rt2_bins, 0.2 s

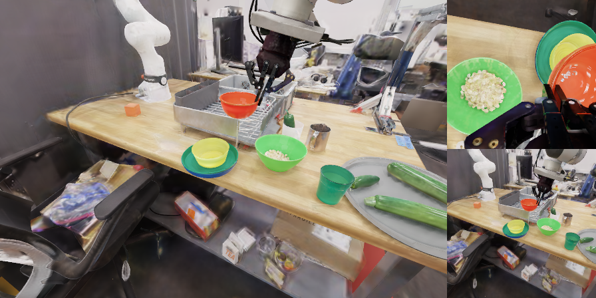R 670 172 221, 4 28 -96, 73 65 21, 6. Camera 263 485 390, 75 -38 -54, -45 -89 1

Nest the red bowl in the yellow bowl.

0 142 145 126 128 128 128 255
